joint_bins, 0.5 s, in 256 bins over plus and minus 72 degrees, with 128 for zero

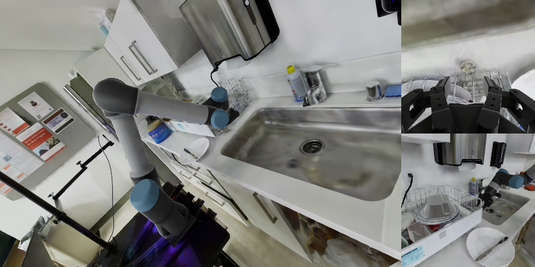R joints -194 -68 117 -139 -53 90, 566 154 233, 14 59 -79, -97 23 0, 50. Camera 61 -732 751, 33 84 -43, 66 -53 -54

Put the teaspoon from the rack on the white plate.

134 141 122 125 127 119 151
